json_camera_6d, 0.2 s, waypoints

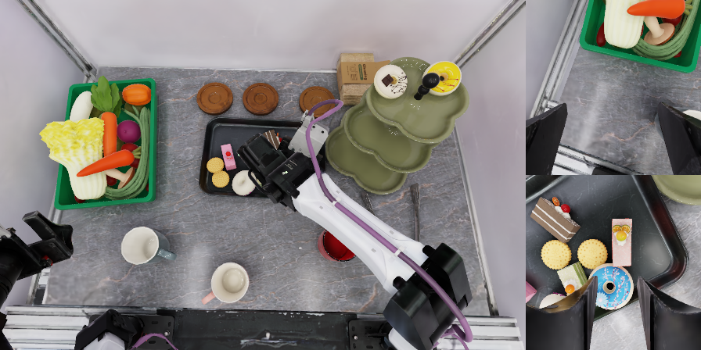R 75 -14 699, 34 -32 88, 86 49 -15, 42. L -419 116 532, -27 -51 82, 94 -31 11, 92. Camera 766, 0 -31 -95
{"right": {"position": [0.075, -0.014, 0.699], "rotation": [0.386, -0.809, -0.444, 0.859, 0.491, -0.147], "gripper": 0.042}, "left": {"position": [-0.419, 0.116, 0.532], "rotation": [-0.201, -0.800, -0.566, 0.943, -0.314, 0.110], "gripper": 0.092}}

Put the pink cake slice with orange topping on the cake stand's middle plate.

{"right": {"position": [0.078, -0.015, 0.701], "rotation": [0.383, -0.808, -0.447, 0.856, 0.492, -0.158], "gripper": 0.041}, "left": {"position": [-0.419, 0.116, 0.532], "rotation": [-0.199, -0.799, -0.567, 0.943, -0.313, 0.111], "gripper": 0.092}}
